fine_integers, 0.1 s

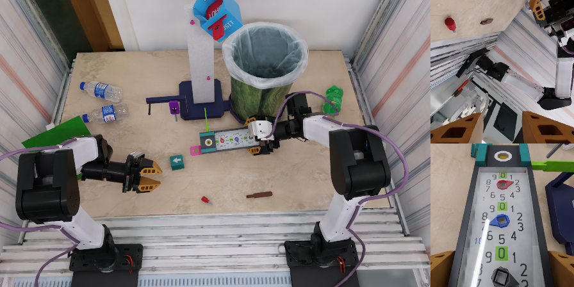R 345 -118 93, 14 82 -55, 92 10 38, 68. L 190 155 144, -7 -97 -23, 64 -22 73, 26. Camera -168 -5 967, 49 0 -87, -2 -100 -1
34525,-11818,9273,-14453,-19763,-11764,6798,18955,15537,14394,17423,5786,-5629,2603

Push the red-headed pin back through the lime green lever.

30546,-13641,7547,-15079,-17863,-9521,2680,20350,14031,15143,17235,2196,-3062,2892
